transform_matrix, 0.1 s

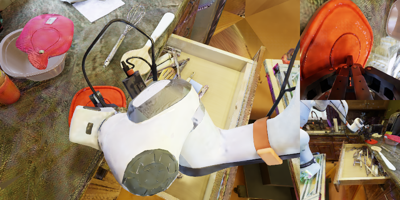R 740 74 21, 43 -55 -71, 46 -54 70, 0. Camera 593 288 514, 3 -45 -89, -100 -7 0
matrix: 0.776 0.460 0.432 0.740 0.631 -0.544 -0.554 0.074 -0.020 0.702 -0.712 0.021; gripper: 0.000

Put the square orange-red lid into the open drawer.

matrix: 0.783 0.439 0.440 0.699 0.622 -0.551 -0.556 0.090 -0.002 0.709 -0.705 0.013
